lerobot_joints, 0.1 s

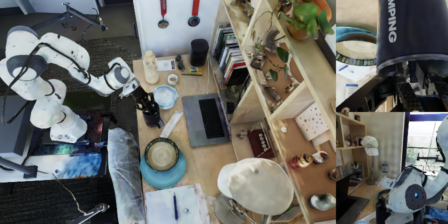R joints -11 -3 26 -150 -83 139 132, 488 15 172, 50 -55 -67, 74 67 0, 26. Camera 543 -564 1273, 3 46 -89, 100 -7 0
{"j1.pos": -11.0, "j2.pos": -3.1, "j3.pos": 26.0, "j4.pos": -150.0, "j5.pos": -82.8, "j6.pos": 138.8, "j7.pos": 132.2, "grip.pos": 30}

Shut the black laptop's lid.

{"j1.pos": -10.2, "j2.pos": -7.6, "j3.pos": 26.6, "j4.pos": -151.4, "j5.pos": -77.6, "j6.pos": 139.3, "j7.pos": 127.9, "grip.pos": 30}
